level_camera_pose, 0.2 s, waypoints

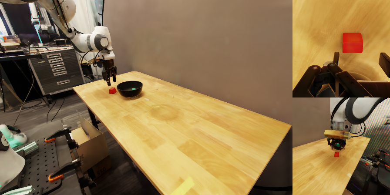R -256 344 926, 1 100 0, 31 0 95, 64. Camera 417, -3 45 89, 100 6 0
R436586481501600500531500595064

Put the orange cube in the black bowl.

R435585480500600500532500595064
